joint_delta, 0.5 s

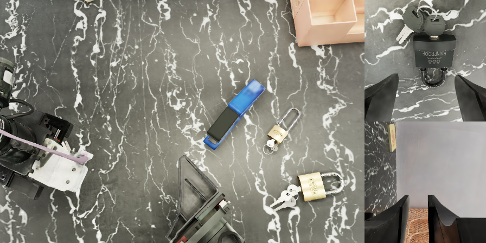R joints 71 98 20 77 32 -90, 235 0 141, 78 62 -1, 0 2 100, 23. L joints -9 100 72 -67 14 109, 296 245 67, -11 -23 -97, -89 46 -1, 68. Camera 160 10 750, 24 -3 -97, -10 -100 1

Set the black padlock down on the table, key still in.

R500500500500500500499 L499479529439495500501
